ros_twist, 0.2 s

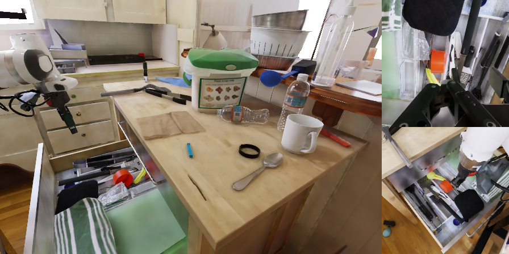R 373 157 -71, 15 -4 -99, 13 99 -2, 46. Camera 197 -634 310, 66 58 -47, 68 -73 4

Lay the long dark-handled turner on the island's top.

twist: {linear: {x: 0.030, y: 0.020, z: -0.126}, angular: {x: 0.01, y: 0.01, z: -0.07}}
gripper: {position: 0.046}
